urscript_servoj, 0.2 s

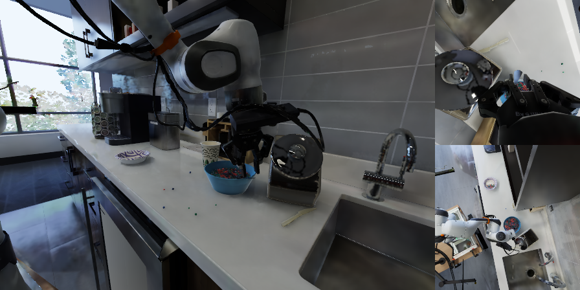R joints -36 -4 0 -138 3 147 -80, 436 -313 259, 19 -10 -98, -64 74 -20, 35. Camera -8 -443 433, 86 45 -23, 47 -88 3
servoj([-0.6265, -0.0622, -0.0037, -2.4085, 0.0524, 2.5690, -1.3980])
rq_move(154)

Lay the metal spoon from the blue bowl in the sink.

servoj([-0.6245, -0.0392, -0.0030, -2.4160, 0.0556, 2.6008, -1.4000])
